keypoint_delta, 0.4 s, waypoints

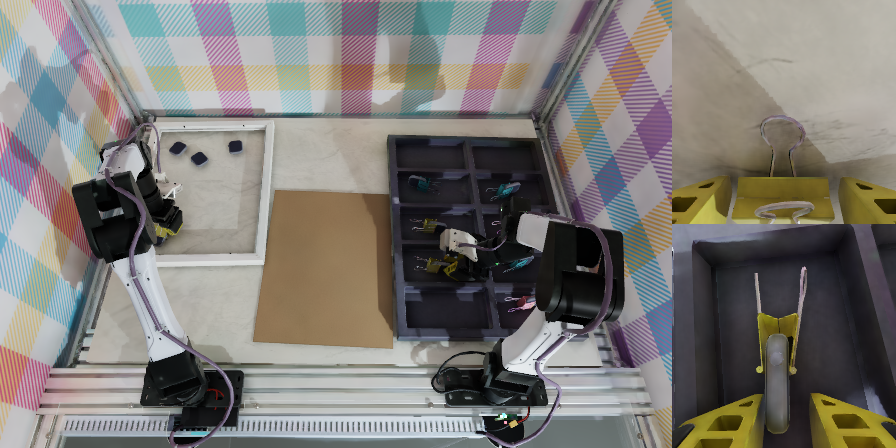R 255 928 435, -63 77 11, 15 -2 99, 21. L -439 946 545, -3 98 -18, 97 -1 -22, 54. Camera 960, -1 86 51, 100 1 0

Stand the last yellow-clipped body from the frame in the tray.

R500501499494499462504501532 L500501499483500504517499496
